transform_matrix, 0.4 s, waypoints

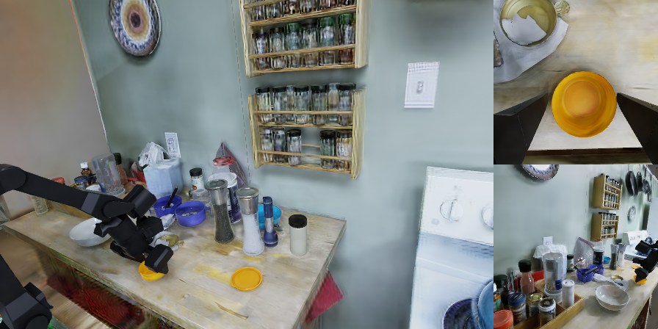R 295 -7 27, 35 -1 -93, -2 -100 0, 86. Camera -83 -604 533, 77 53 -35, 53 -84 -10
matrix: 0.935 -0.016 0.355 0.295 -0.014 -1.000 -0.009 -0.007 0.355 0.004 -0.935 0.027; gripper: 0.086

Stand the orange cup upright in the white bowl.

matrix: 0.936 -0.020 0.351 0.295 -0.019 -1.000 -0.009 -0.007 0.351 0.002 -0.936 0.027; gripper: 0.071
